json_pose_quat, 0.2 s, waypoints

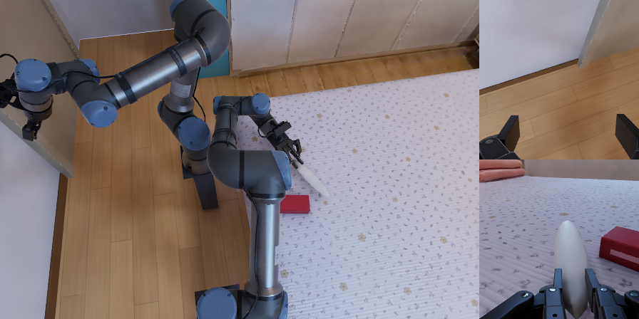R 395 180 61, 46 -85 -25, -88 -48 0, 24. L -480 314 365, -44 17 -88, 33 94 2, 88. Camera 58 -365 1228, 8 46 -88, 99 -17 0
{"right": {"position": [0.395, 0.180, 0.061], "rotation": [0.314, 0.679, -0.405, 0.526], "gripper": 0.024}, "left": {"position": [-0.480, 0.314, 0.365], "rotation": [0.239, -0.158, -0.957, -0.050], "gripper": 0.088}}

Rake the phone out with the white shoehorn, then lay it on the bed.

{"right": {"position": [0.367, 0.151, 0.102], "rotation": [0.313, 0.671, -0.452, 0.497], "gripper": 0.000}, "left": {"position": [-0.480, 0.314, 0.366]}}
